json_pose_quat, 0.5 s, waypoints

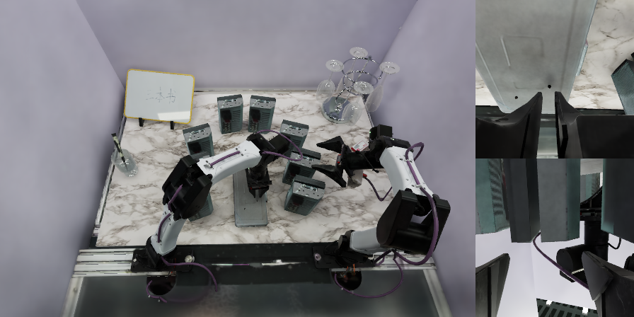R 286 -222 191, 27 74 -62, -94 35 1, 86. L 210 -20 74, 0 -1 -100, 10 -99 1, 17. Camera -146 61 940, 50 -1 -87, -2 -100 1
{"right": {"position": [0.286, -0.222, 0.191], "rotation": [0.356, -0.510, 0.741, 0.251], "gripper": 0.086}, "left": {"position": [0.210, -0.020, 0.074], "rotation": [0.003, 0.999, 0.052, -0.001], "gripper": 0.017}}

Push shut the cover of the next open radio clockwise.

{"right": {"position": [0.292, -0.215, 0.158], "rotation": [0.355, -0.517, 0.738, 0.249]}, "left": {"rotation": [0.004, 0.999, 0.052, 0.000]}}
